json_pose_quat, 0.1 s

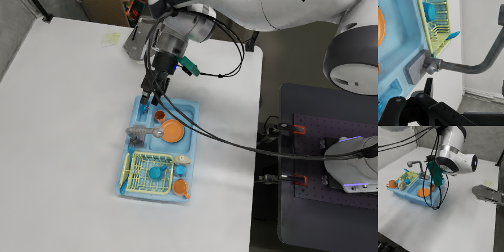R 682 -69 245, 26 86 -44, 13 42 90, 88. Camera 513 174 829, 5 -31 -95, -99 -15 0
{"arm": {"position": [0.682, -0.069, 0.245], "rotation": [0.078, 0.128, 0.838, 0.524], "gripper": 0.088}}

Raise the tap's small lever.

{"arm": {"position": [0.683, -0.070, 0.246], "rotation": [0.079, 0.132, 0.839, 0.521]}}
